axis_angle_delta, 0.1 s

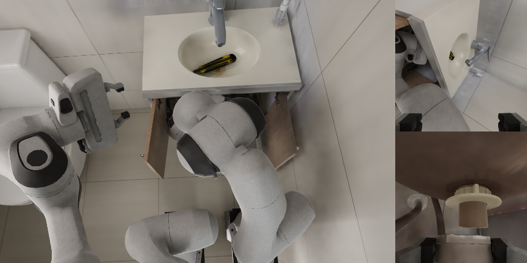R 568 -15 302, 72 -60 36, -64 -76 1, 46. L 312 238 639, 51 -79 -34, 52 -3 85, 68. Camera 29 56 1199, 33 0 -94, -5 -100 -2

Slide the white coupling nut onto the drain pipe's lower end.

right position: -0.9 -0.4 1.0; rotation: 0.59 0.81 -0.03 2.2; gripper: 0.1
left position: 0.0 0.0 0.0; rotation: -0.66 0.55 -0.51 0.1; gripper: 7.0
